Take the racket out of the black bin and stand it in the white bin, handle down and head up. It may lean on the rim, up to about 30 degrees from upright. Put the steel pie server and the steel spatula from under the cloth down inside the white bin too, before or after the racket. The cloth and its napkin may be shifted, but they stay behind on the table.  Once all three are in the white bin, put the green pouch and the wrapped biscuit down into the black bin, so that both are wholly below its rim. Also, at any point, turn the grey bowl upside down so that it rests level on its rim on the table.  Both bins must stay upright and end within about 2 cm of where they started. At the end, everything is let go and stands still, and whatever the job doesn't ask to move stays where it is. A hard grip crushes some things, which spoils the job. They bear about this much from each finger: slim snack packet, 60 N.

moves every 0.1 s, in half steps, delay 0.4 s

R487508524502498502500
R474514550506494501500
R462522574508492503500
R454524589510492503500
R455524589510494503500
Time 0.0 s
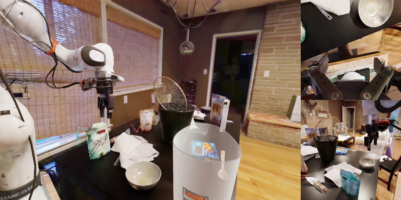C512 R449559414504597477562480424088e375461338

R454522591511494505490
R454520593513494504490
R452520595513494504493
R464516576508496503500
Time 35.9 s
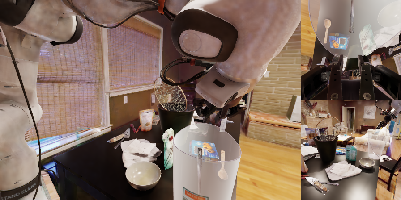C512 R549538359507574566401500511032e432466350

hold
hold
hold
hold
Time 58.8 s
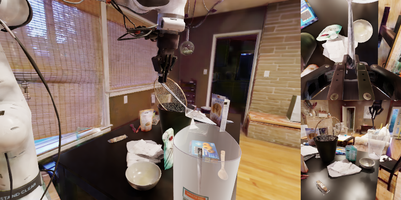C512 R514511392491597522432510427018e404458349

R570558468524548513490
R558548478519538509490
R556554480519536508490
R558558480519536508490
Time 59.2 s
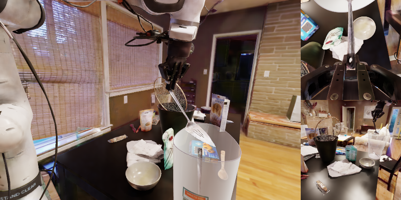C512 R521517385488594532416508447018e410458351

R556560480519536506490
R556570478519536506490
R556576480519536506490
R556580480519536506490
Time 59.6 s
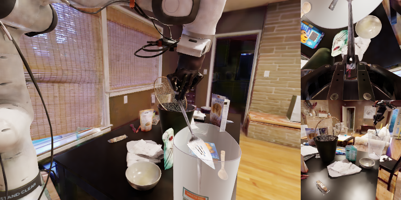C512 R529525379489590541407506464018e416460352

R554584485519536504490
R553588489519536504490
R551588491519534504490
R538564495514526502490
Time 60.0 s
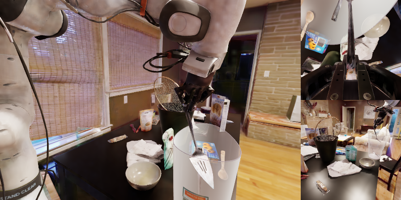C512 R536535375493587549402503480018e422462354

R536566497514526500490
R534568499514526500490
R533570502514526498490
R528578500512522498490
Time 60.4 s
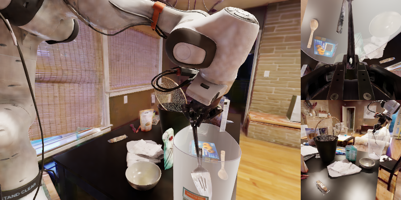C512 R542548373498583556400500495018e428464356

R526582499512520498490
R520572499510516497490
R516562500507512495490
R512538500505508493490
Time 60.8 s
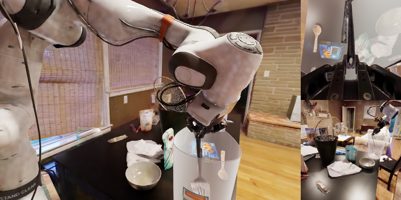C512 R546558373502580560400498506018e434467357

R510516501503506494490
R508500501503504494490
R508494501503504494490
R508494501505504493515
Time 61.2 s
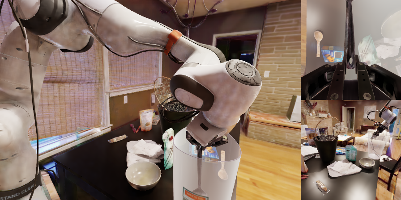C512 R548570373504578562401496512018e438470359

R508494501505504493515
R504496499503504494515
R500498500501502496507
R496500501
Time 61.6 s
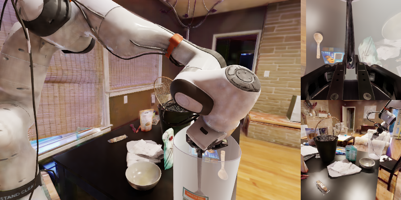C512 R549571373504578562401496512018e439470360

R494498503
R494498503
R494498503
R496498503
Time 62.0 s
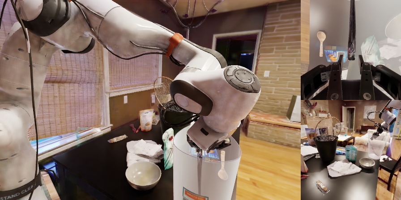C512 R550571372507577563401498513033e439470359

hold
hold
R500482484
R498462470
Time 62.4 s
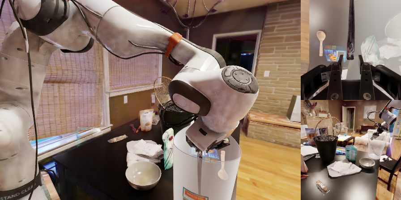C512 R549571373508577563401499514033e438470359

R496428452
R491402437
R487378433
R485364437499500506500
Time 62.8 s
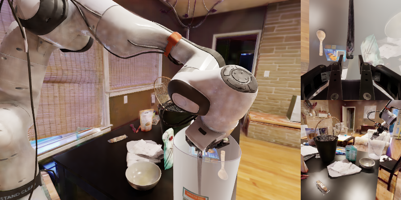C512 R549570373508577564401499514033e438469359

R487370447497500508500
R488384455497500508500
R490426469495498511500
R493466479495498511500
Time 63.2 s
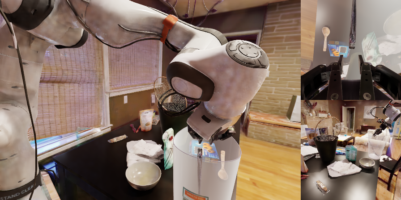C512 R549557365511576564401502514033e433467355

R494494485493498511500
R496508488493498511500
R496508488493498511500
R496508488493500511500
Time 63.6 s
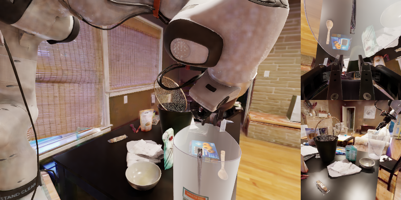C512 R548539360512575565401503514033e428464352

R500506488493500509500
R503504490495500507500
R503502494
R504502497
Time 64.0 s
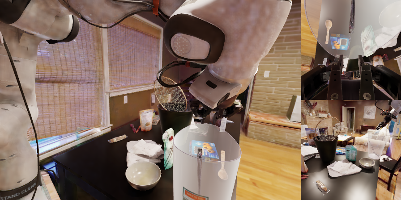C512 R547539360510575565401502514033e428464352

hold
hold
hold
hold
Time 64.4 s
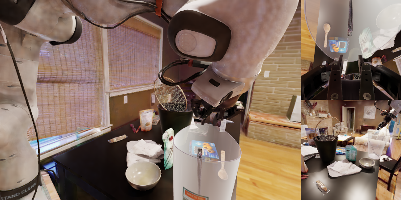C512 R547539359508577563401498514033e430465352

hold
hold
hold
hold
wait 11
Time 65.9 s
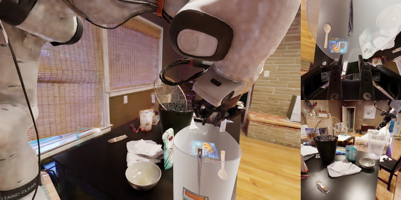C512 R548539358507577563401498514033e431465353

R496490529502494498500
R491480556501490494500
R491470580501484492500
R488466592499482490500
R489468586499482490500
R489472584496484488500
R491474582496484488500
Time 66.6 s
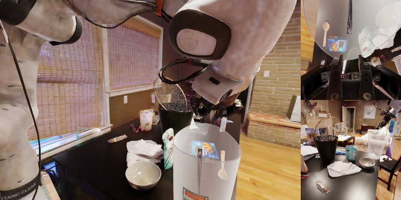C512 R547538362506577564401499511033e430465353

R491474584496486486500
R496482563496490488500
R496482563494490489500
R495480567494490489500
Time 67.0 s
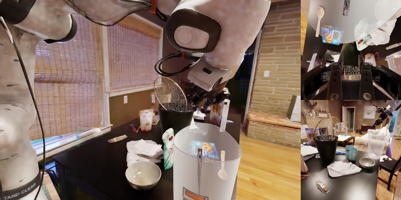C512 R545532377503576565400503501033e426463354

R494478577494488489500
R498482563495490491500
R499482565494490489500
R499480569494490489500
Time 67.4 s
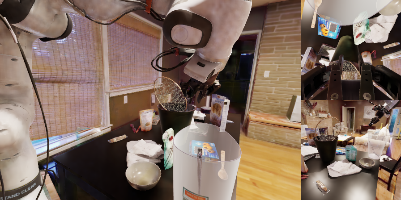C512 R543528388501576565400507493033e424462355

R499474579494490487500
R503480564494492489500
R503478566494492489509
R503478568494492489509
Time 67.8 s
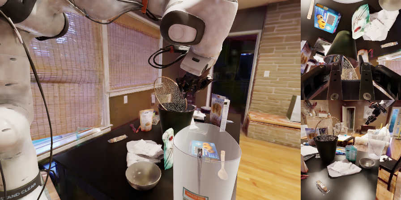C512 R540524399499576565402511486033e421461356

R504474578494490487506
R507480564494492489500
R507478568494492489505
R506478572494492489505
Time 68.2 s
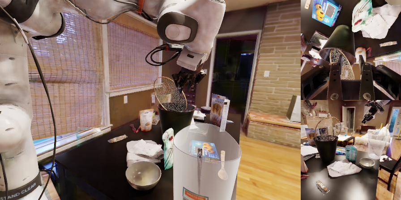C512 R538520411498577564404516478042e420461357

R505474582494490487500
R507480568494494489500
R508482572494492489505
R508482574494492487505
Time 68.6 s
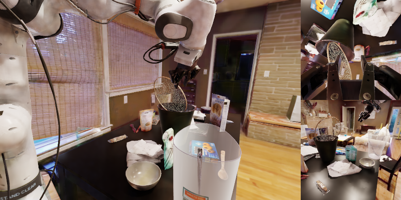C512 R536517421497577564406519472045e419461359

R507478584496490486500
R511484569496494488500
R512486573494492489500
R514488577494492487500
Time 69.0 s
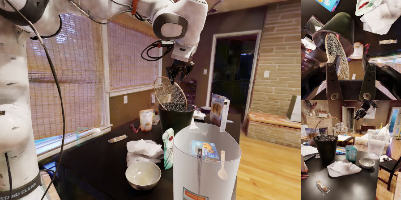C512 R533513431496577563409523466050e418461360

R514486589494490487500
R516492576494492489500
R515494581494492489500
R515496585496492486500
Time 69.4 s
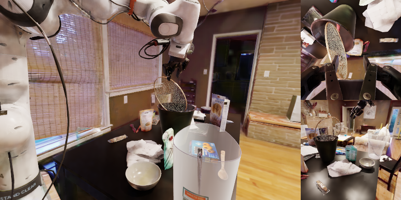C512 R530509442496578563412528461052e418461362

R513494593496490484500
R514498577496492486500
R513502579496492488500
R514504577496492488500
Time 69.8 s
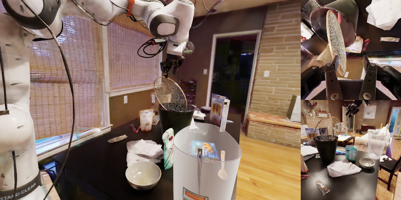C512 R527506453495578562416531455052e419462365

R514504577496492488500
R516506573496492488500
R516508562496494488500
R519508554497496490500
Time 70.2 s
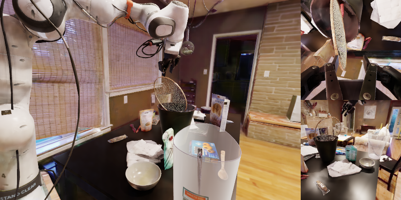C512 R525505464495578562421535450052e420463369

R520510546499496490500
R519508540499498492500
R521510536499498492500
R521510534499498492500
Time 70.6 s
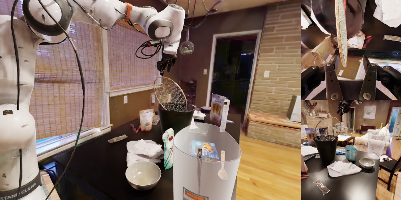C512 R523504472495579561424537446052e422464372

R519510534497496492500
R519510534497496492500
R520510530497498492500
R521510523499498494500
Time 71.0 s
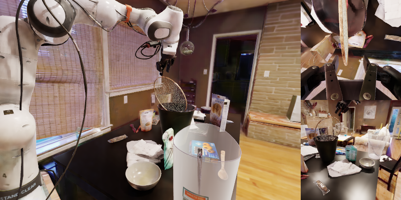C512 R522504476495579561426538445052e423465374

R523510519499500494500
R522510515499500494500
R522510515499500494500
R522510515499500494500
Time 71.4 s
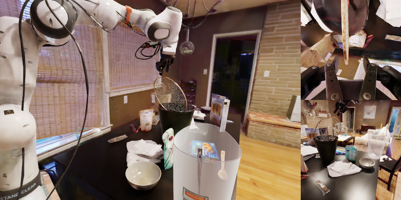C512 R521504478494579561427538444052e423465375

R520510513
R516508512
R509504507
hold
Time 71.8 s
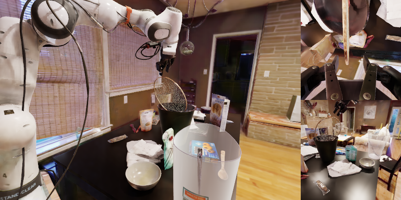C512 R522504479495579561427539444052e424466376

hold
R497496496
R497498496
R496500497
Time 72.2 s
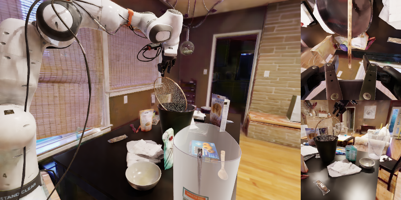C512 R524506481496579561428540443052e425467377

R496500497
R496500497
R496500497
R496500497
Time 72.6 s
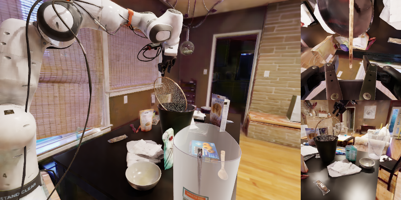C512 R525505481497579561428540443052e425467377

R496500497
R496500497
R496500497
R496500497
R496500497
R496502497
R496502497
R497502496
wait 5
R499510508
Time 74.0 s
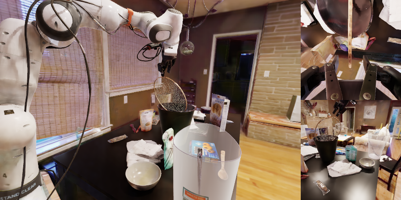C512 R524505481497579561428540443052e425467377

R498520514
R500532526500500500493
R503542534500500500493
R507542537502502498490
R511542539502502498495
R514530532502502498460
R515516524504502497461
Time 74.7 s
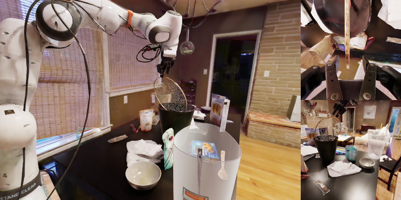C512 R523508482495580560428539443047e425467378

R515506518504502497464
R514500514504502497473
R512502515504500497482
R512502515504500497491
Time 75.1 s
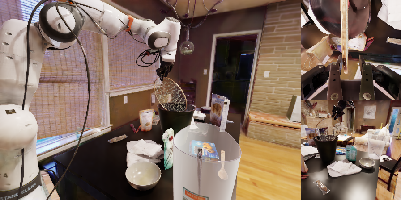C512 R522513485495581559428538442031e425467379

R512502513504500497491
R510502513504500499491
R507502509
R507502505
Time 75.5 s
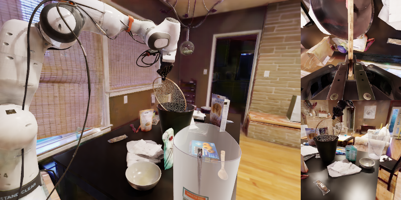C512 R523514485496580559428539442009e425468380

R504502503
R503504504
R498486498
R493468493
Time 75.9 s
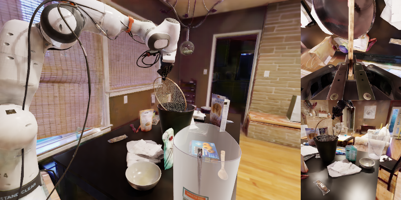C512 R523513486497580560428540443009e425468380

R485438482
R478410473
R472380455
R464364440500500502491
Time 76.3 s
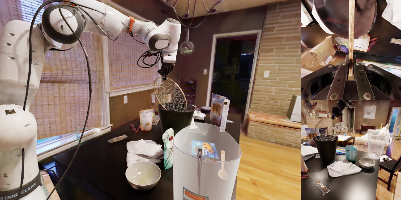C512 R524513487497579561428541444008e426468380

R456354425
R452350416
R450352412496506501491
R448356412496506499491
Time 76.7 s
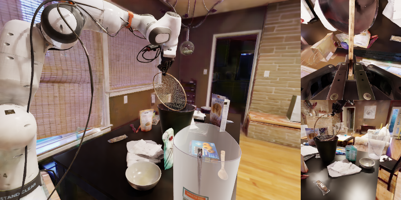C512 R523504486496578562429542443008e425468379

R444362413496508497491
R442366411496508497491
R440368411496510497491
R439368409496512497491
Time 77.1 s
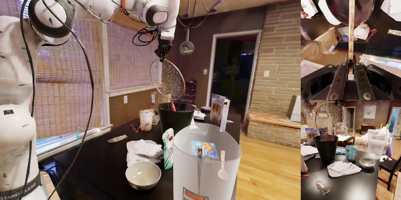C512 R517483477495577564430543443008e422464373

R439372409496514497491
R439376409495514495491
R444390417495514495491
R449402422495514495491
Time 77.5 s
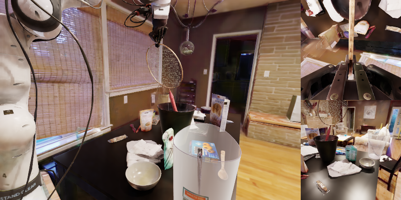C512 R509463468498576564431546444008e418462368

R468436440496512499491
R482466458496510501491
R496488468494510503491
R500498474494510503491
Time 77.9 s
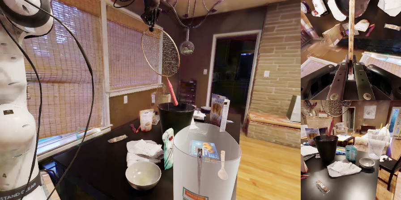C512 R501445459503576565431549446008e414460364

R502498473494510503491
R500496474494508503491
R499494478496506501491
R498494484
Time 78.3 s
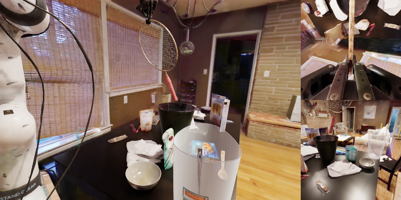C512 R497440456505576565431550447008e412459362

R497496492
R496498497
R494500501
R496500501
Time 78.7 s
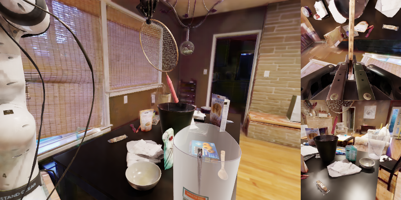C512 R498440453506577563429548448008e412459362

R496502503
hold
hold
hold
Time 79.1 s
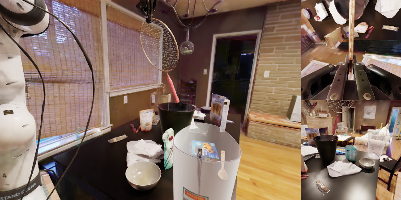C512 R498439452507577563429548449008e412459362

hold
hold
R504492471500506500491
R506484443500512500491
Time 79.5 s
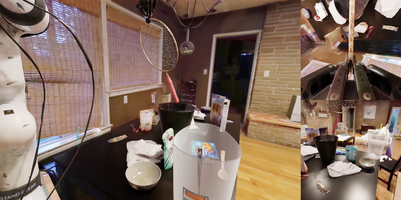C512 R498439453507578563429548448008e412459361

R509476418498516500491
R507474404498516500491
R506476406498516500491
R508478406498518500491
R508480408496518499491
R508482406496520499491
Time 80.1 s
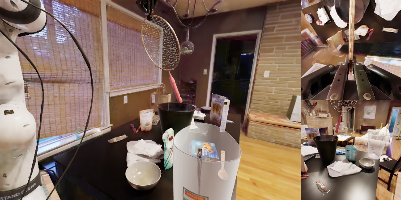C512 R499437445511578562427548452008e411459359

R505486429496516501491
R505488429496516501491
R506488425496518499491
R511484414496522499491
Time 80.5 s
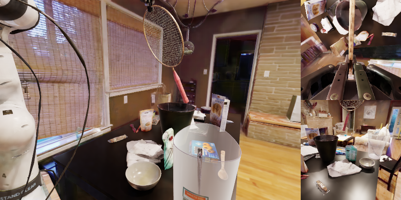C512 R500433431517579559423548458008e408458354

R507488430496518499491
R504488427496518499491
R506488423496522499491
R508488412494524499491
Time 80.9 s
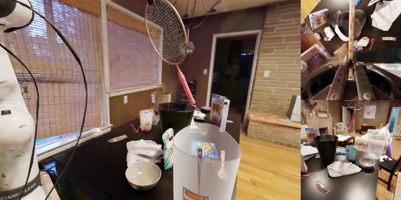C512 R501430419524580556420548465008e405458351

R509492406494528499491
R511494404494528499491
R510496422494524501491
R514508423494526503491
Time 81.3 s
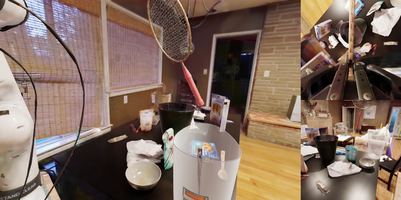C512 R502428407530580551417549472008e402457348

R522516422495528505491
R521516443497522504491
R527528446497522508491
R533538445499524510491
